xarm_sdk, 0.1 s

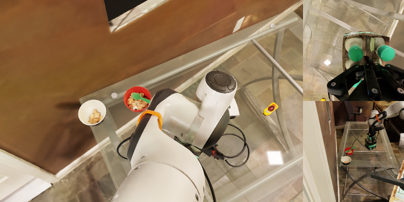R 549 -249 167, -1 0 -100, 57 82 -1, 3. Camera 266 -104 958, 45 1 -89, 2 -100 -1
arm.set_servo_cartesian([548.8, -249.2, 166.5, -179.7, -0.5, 145.1])
arm.set_gripper_position(25)

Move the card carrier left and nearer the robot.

arm.set_servo_cartesian([535.4, -206.9, 169.9, -180.2, -0.1, 152.1])
arm.set_gripper_position(0)
